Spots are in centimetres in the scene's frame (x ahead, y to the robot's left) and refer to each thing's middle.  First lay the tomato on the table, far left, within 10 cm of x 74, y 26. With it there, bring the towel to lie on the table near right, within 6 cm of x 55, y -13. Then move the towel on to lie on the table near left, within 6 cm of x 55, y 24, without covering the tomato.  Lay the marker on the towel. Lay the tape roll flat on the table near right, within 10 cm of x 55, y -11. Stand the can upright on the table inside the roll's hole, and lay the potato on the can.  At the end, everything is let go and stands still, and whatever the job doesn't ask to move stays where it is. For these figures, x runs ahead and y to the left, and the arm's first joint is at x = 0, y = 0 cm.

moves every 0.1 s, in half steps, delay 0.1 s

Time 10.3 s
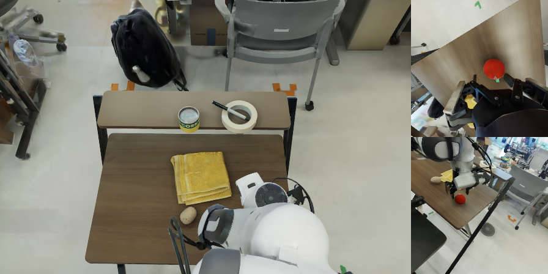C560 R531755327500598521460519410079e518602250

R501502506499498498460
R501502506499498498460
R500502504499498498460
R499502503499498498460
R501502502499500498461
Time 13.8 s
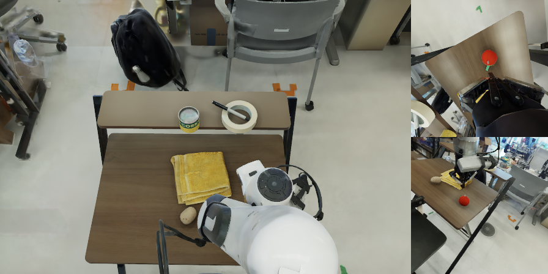C560 R532739327501598520461519410001e515591242

R500502504
R500502504
R500502504
R502502504
R502504504
R501504502
R501504502
R501504502
R499488487502500499540
R500472474500500500540
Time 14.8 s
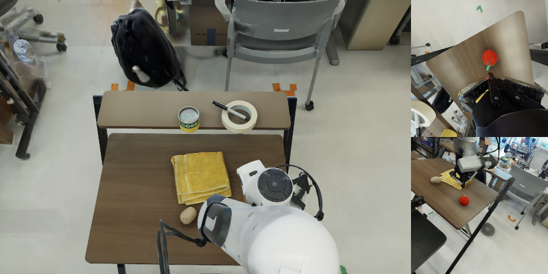C560 R532739328501598520461519410002e515591242

R498468470500500500540
R500462470500500500540
R499466477500500500540
R498474481500500500540
R498482486500498500540
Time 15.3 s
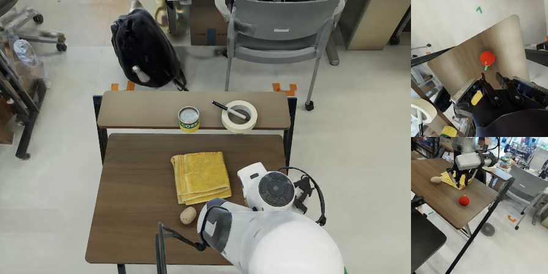C560 R532736325501598521461520410043e515588240

R498488490500498500531
R499490492500498500522
R499490494500498500513
R499490494
R500490496
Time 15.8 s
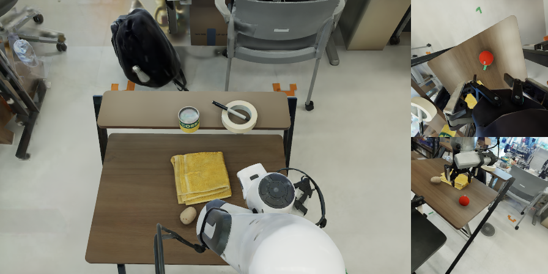C560 R531735324501598521461520410079e515587238

R500494496
hold
hold
hold
hold
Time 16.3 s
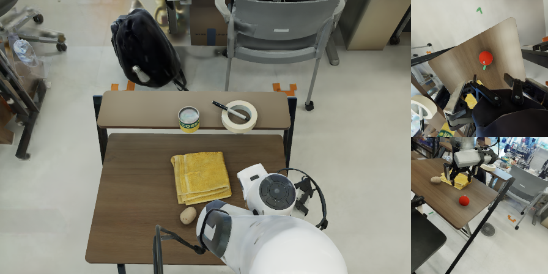C560 R531734323501598521462520410079e515586237

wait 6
R524520496
R548536490
R551540491
R551558498
R544570512
R527578523
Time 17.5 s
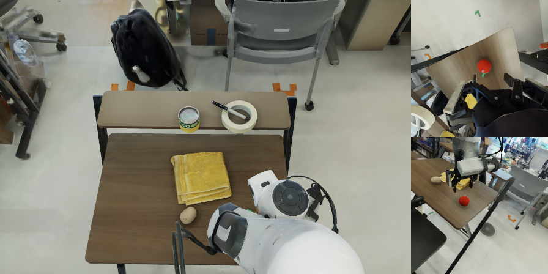C560 R539738320501598519461518410079e519589238

R515582530
R508578534
R505572533
R504558531
R506546528
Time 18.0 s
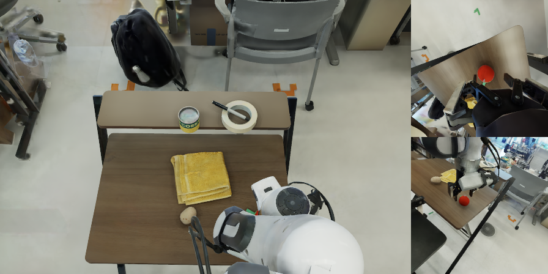C560 R541750321500598519460518410079e523597244

R506532524
R504520520
R505514517503498497460
R504510515503498497460
R504510514503498497460
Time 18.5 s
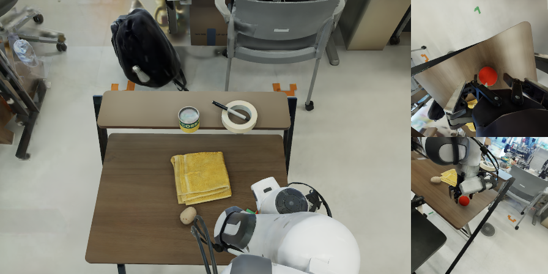C560 R541753323500598520460518410072e524600247

R503510512503498497460
R502512510503500497460
R502510506501500497460
R503508503499502498460
R503504501499502498460
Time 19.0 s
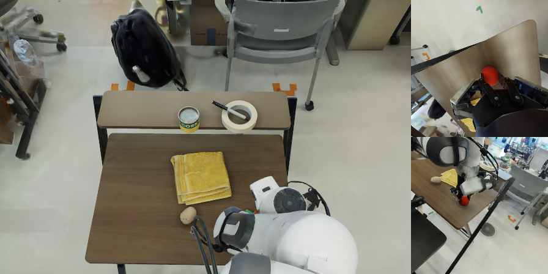C560 R541754324501598521462520410044e524602248

R502504499500502500460
R501504497
R501504497
R500504496
R500502496
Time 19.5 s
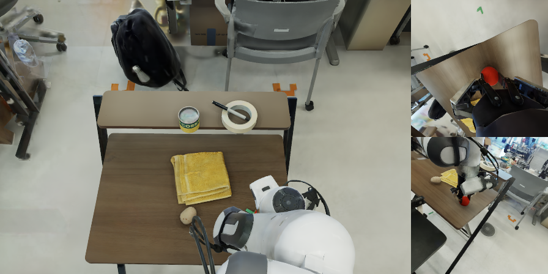C560 R541754325501598521462520410044e524602248

R500484496
R500464496
R500428496
R500392496
R497392493
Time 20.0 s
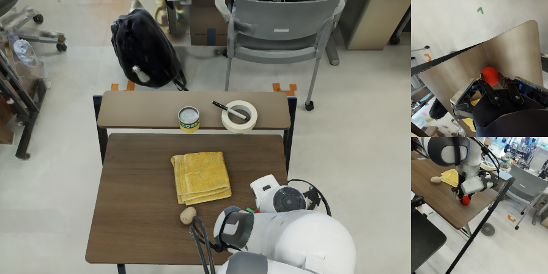C560 R542752326502598522461521410044e524601247

R491404484
R486430478
R485456474494500502490
R483470475494500502490
R484474478495500504490
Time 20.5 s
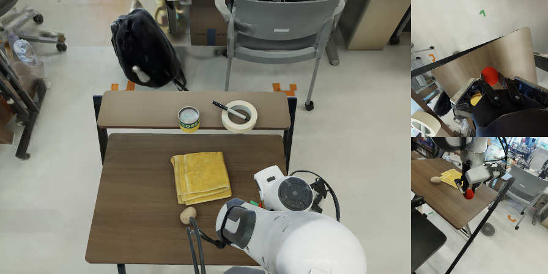C560 R543742327503597523461522411044e522594243

R485474480
R487472484
R489472485
R493476490
R497486493
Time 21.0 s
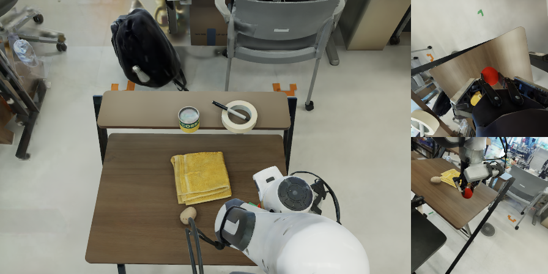C560 R542740325501598521461520410044e522592241

R498496496
hold
R499508503
R500506504
R501506506
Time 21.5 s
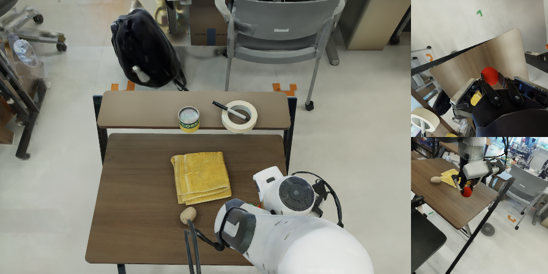C560 R541739323501598520461519410044e521590239

R501506506
R501506506
R501506506
R501506506
R501504508
R503504507
R503502507
R502500506
R502500504
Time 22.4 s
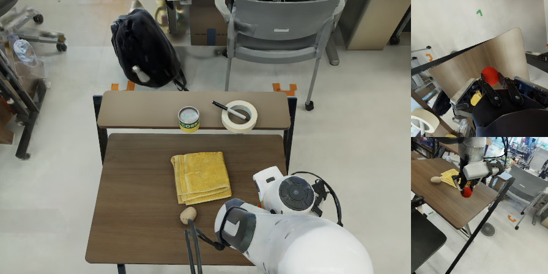C560 R541739324501598520460519410044e521591240

hold
hold
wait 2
R472500512500506500490
R446500525501514502490
R435500530502518504490
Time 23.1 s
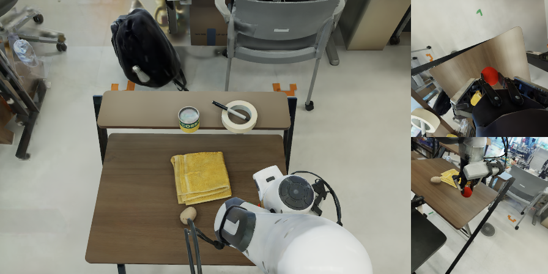C560 R540739325500598521460519411044e521591240

R424500535502522504490
R424502537502526504490
R429502537502528504490
R427502538502530504490
R426502540502532504490
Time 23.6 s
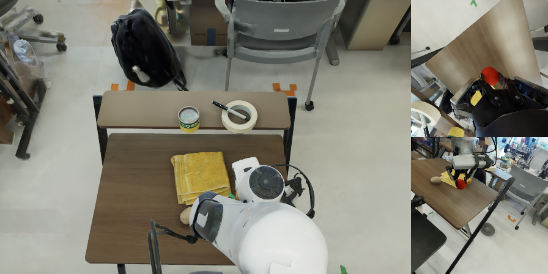C560 R524739331499598522449518416044e513592244

R428504540501532502490
R426504540501532502490
R424504541502532504490
R426504540502530504490
R426504540500530504490
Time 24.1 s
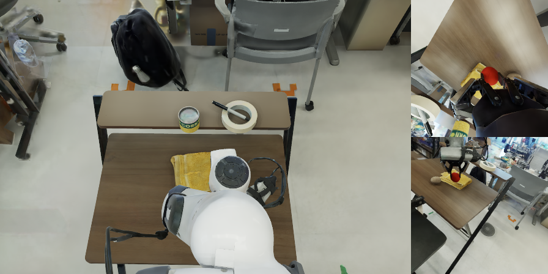C560 R508739339499597523435517426043e502594248

R426506540500530504490
R428506540499530503490
R426508540497530503490
R423508539497532503490
R425506539497530503490
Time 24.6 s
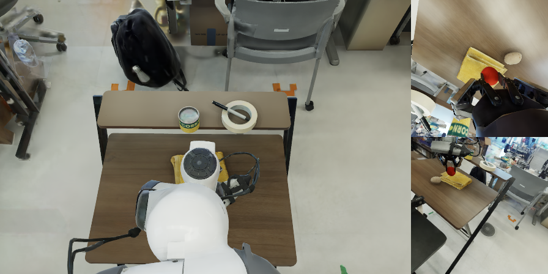C560 R492740346499597526423515438043e491597251

R425506539497530503490
R423508539495530504490
R427508538495530504490
R426508540495532504490
R424508541497532503490
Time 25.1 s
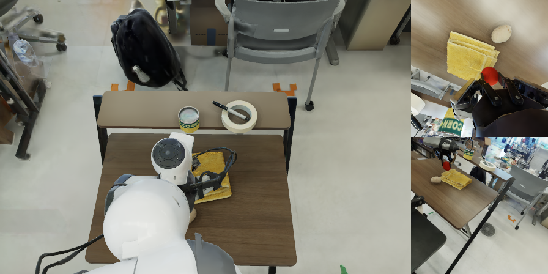C560 R475740353498596526413512451043e480602252

R426508540497530503490
R424508541497530503490
R422508542497530503490
R425508543497530503490
R425508543496530502490
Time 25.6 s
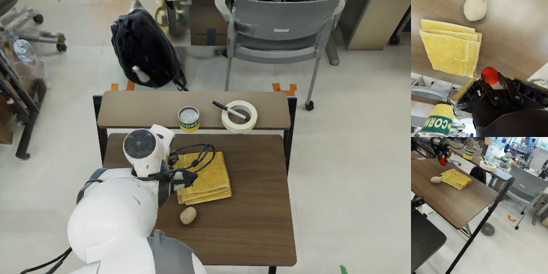C560 R459741360498596527406508467043e471608253

R423510544496530502490
R425508543498530501490
R421510545499530503490
R421510545499532503490
R424510546498530501490
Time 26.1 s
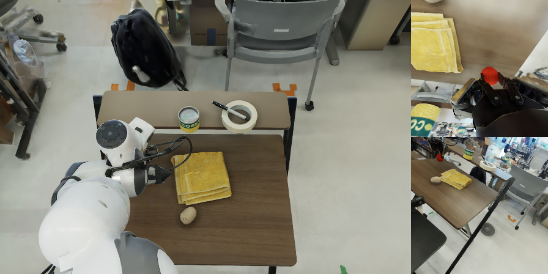C560 R443741368498596528402503482043e462616254

R424510546498530501490
R424508546498530501490
R448508535499522498490
R457522532499520498490
R467532525499518498490
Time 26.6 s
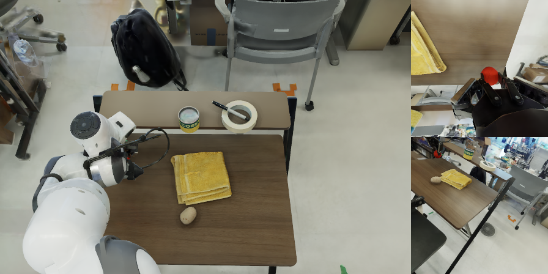C560 R428742374498596528400499497043e456627255

R473538523498516496490
R483540516498512496490
R489538511498508494490
R498534505498506494490
R502528504498506494490
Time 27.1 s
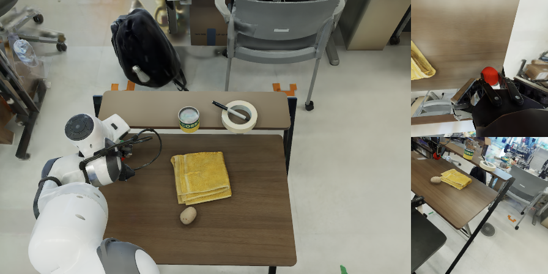C560 R423749377499596529400498503043e455637256

R505522502496506495490
R507516501496506495490
R509516501496506495490
R509516501496506495490
R508514499496504495490
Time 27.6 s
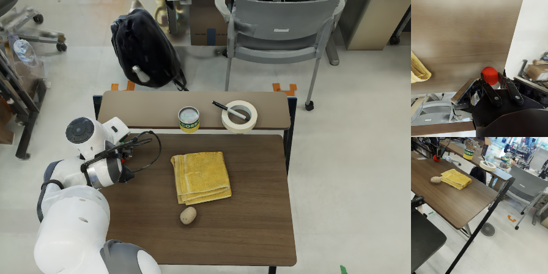C560 R422753378499596529400498503043e455642257

R508510499496504495490
R507508497496504495490
R509504496496504495528
R508506494496504495528
R510506493496506495528
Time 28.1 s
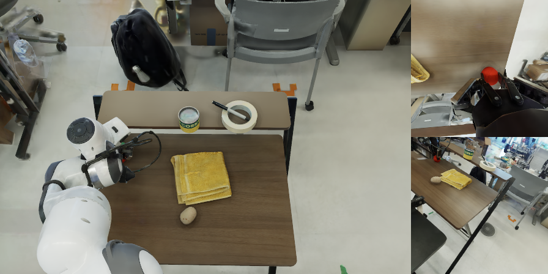C560 R422754378499596529400498503046e456644257

R508504494496506495521
R507502497498504496512
R506498498
hold
hold
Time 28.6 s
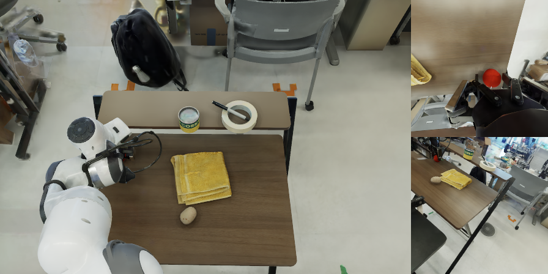C560 R423754378500596527400499505071e456644257

hold
hold
hold
R504500498
R504502498
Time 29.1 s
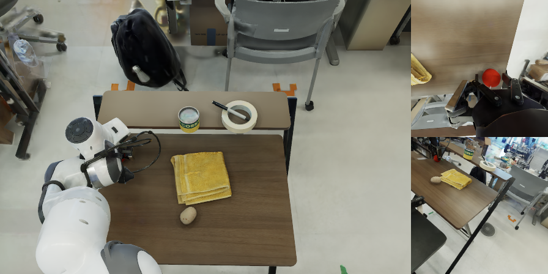C560 R423754378501596528400500505071e455644257

R504502498
hold
hold
hold
hold
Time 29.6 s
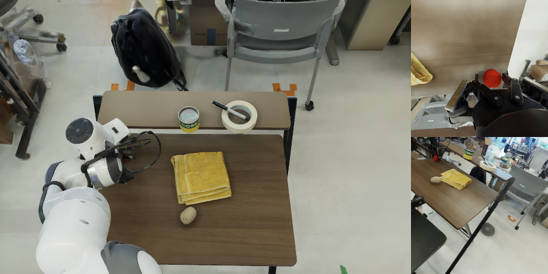C560 R424754378502596527400500505071e455643257

hold
R500460500
R502422499
R519404494498498501500
R537396484494494501500
R564418471488490498500
R584442462484486498500
R593460458484482498500
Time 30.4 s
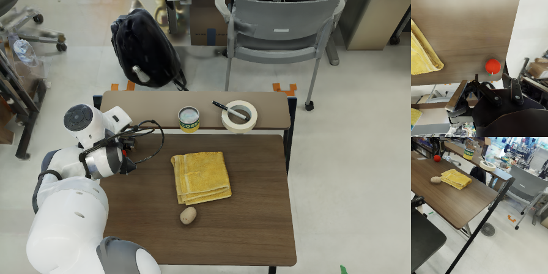C560 R429741379502596528400501505071e457633256

R595470457483482501500
R590474455484480503500
R581472456485480504500
R580474457485478504500
R580474457485478504500
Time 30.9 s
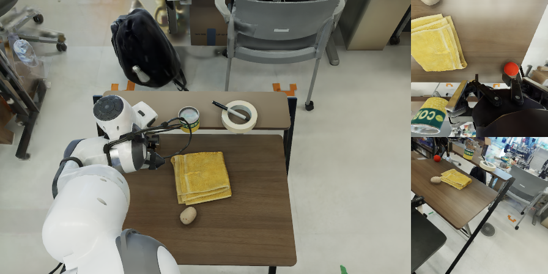C560 R448737375503598520400504497071e463622257

R579476460485478504500
R579482462485478504500
R580486464485478504500
R579490466487480506500
R580496468487480506500
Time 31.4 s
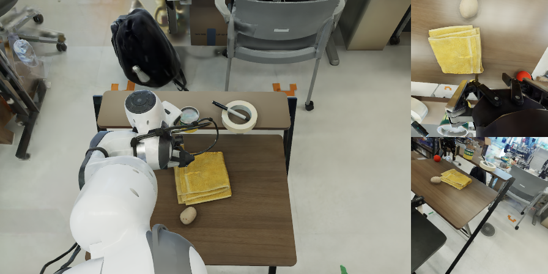C560 R466736370503599512401504488071e472615258

R579500471487480506500
R575502472489480505500
R549496481492484506500
R541496485493484505500
R531494487493486505500
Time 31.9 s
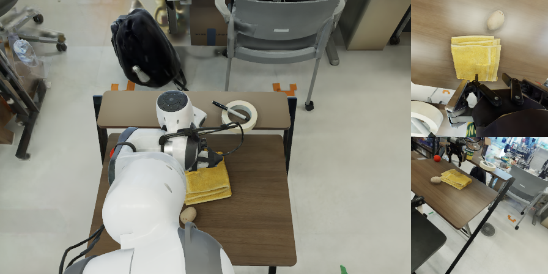C560 R482739365503600505402504480071e479614259

R529494487493486505500
R528494490496486506500
R525492492496488506500
R519492494496490506500
R515490494498490505500
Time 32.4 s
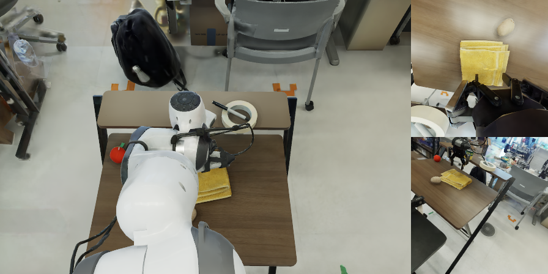C560 R489740363503600501403503476071e483614260

R510490498499490507500
R510490498499490507500
R510490498499492507500
R508490499498492505500
R502490499498492505500
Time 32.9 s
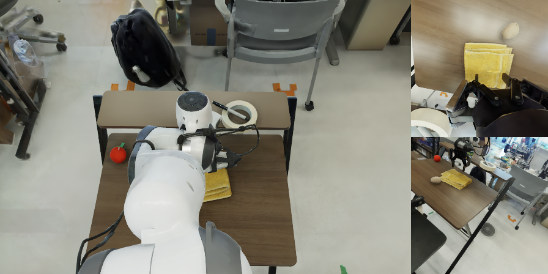C560 R493741362503600500404503474071e484614260

R496488502501492506500
R493488503501494506500
R493488505501494506500
R495488504501494506500
R497488503501496506500
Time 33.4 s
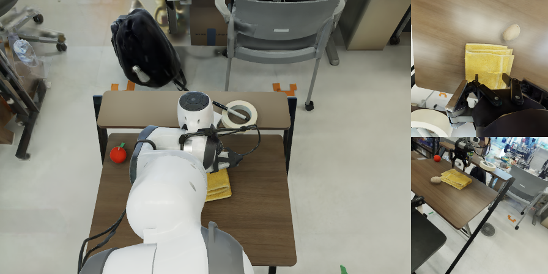C560 R493741361502600499404502472071e485614260

R499490503
R498492501
hold
R496502500
R497504499
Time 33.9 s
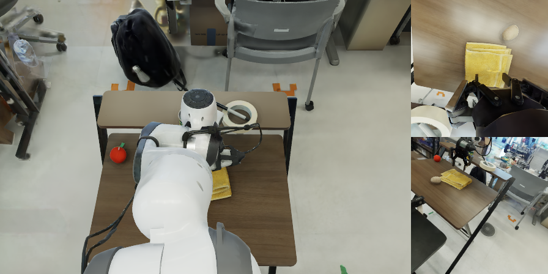C560 R493739362500600500404500471071e487613260

R498504501
R500504500
R500504500
R500504500
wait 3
R500522500
R500542500
R500570500
R499590503
R498580510
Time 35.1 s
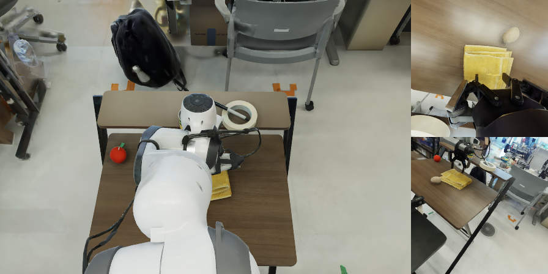C560 R493744359500600497404499471071e486615260

R497572519506500499500
R498560525507500501500
R498544527507500501500
R497534529507502501500
R498522527508502503500
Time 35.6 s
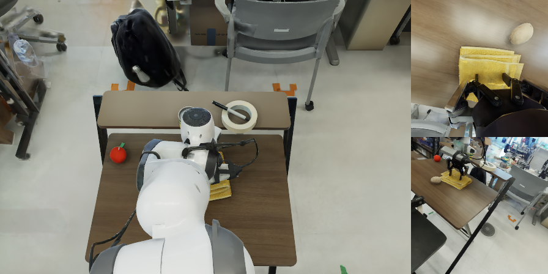C560 R493756358501600496405500470071e486622263

R498514527508502503500
R529514527508512503500
R558514528507522501500
R564514527507524501500
R576514520506526499500
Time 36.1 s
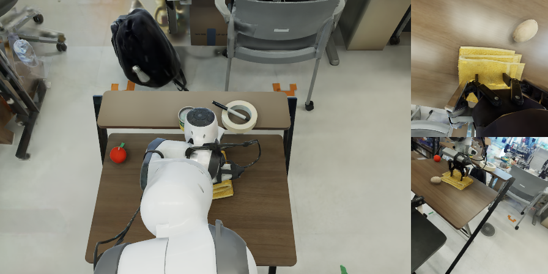C560 R496756359500600497403500474071e487623263

R579514512506528499500
R579514492506532498500
R579516477506534498500
R574514455504534498500
R568512434504534498500
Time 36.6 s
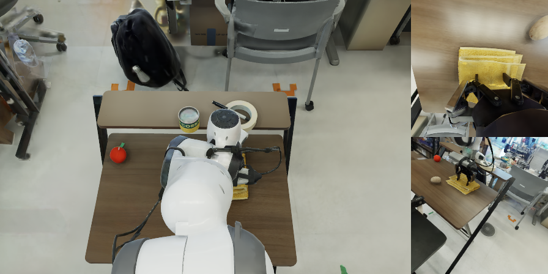C560 R510757358500600499401499490071e493622264

R561510415502538499500
R557510399501540497500
R551508395499538498500
R547508391499538498500
R546506389499540498500
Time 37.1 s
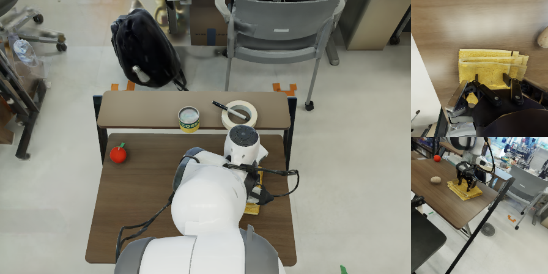C560 R520757347500600500401500510071e495616261

R544506390499540498500
R547506391499540498500
R549504392499540498500
R549504396500540500500
R545502411502534499500
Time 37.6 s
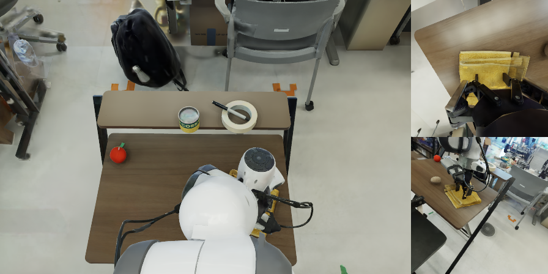C560 R528758330499600499405500532071e497608258

R539500424501530497500
R525500448501522497500
R513500470501514497500
R506466484503510497500
R506434493503506497500
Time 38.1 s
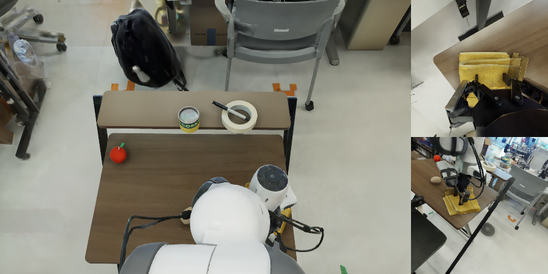C560 R533758320499600498410500544071e499604255

R505418496503506497500
R503412497
R498430494
R499454492
R501474491
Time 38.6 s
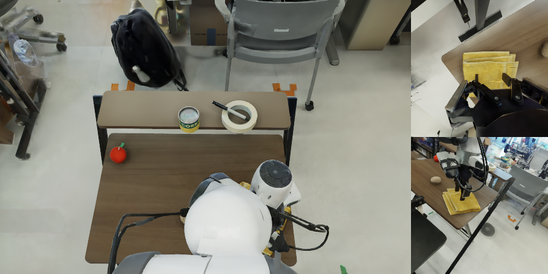C560 R534748320500600501411499546071e498598251

R503484492
R505488496
R506486498
R503486501
R501488502
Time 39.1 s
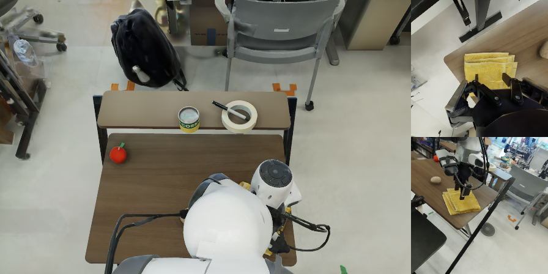C560 R534747319500600500411500546071e497596250

R500492500
hold
hold
hold
hold
